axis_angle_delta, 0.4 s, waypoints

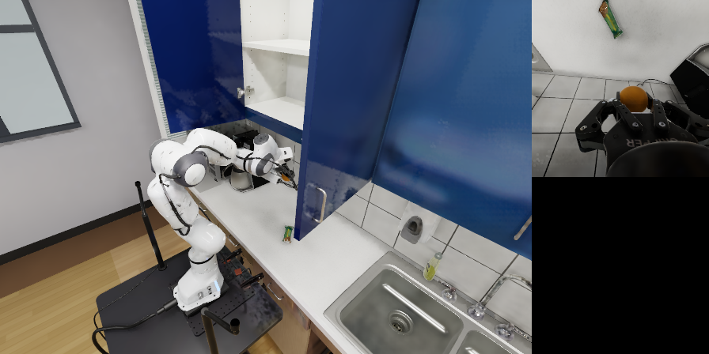R 551 70 554, 56 7 -83, -11 99 0, 54. Camera -245 -722 1275, 53 65 -54, 77 -63 0

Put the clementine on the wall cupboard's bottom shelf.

position: -7.2 -6.1 15.3; rotation: 0.04 -0.16 -0.99 4.5; gripper: 1.4
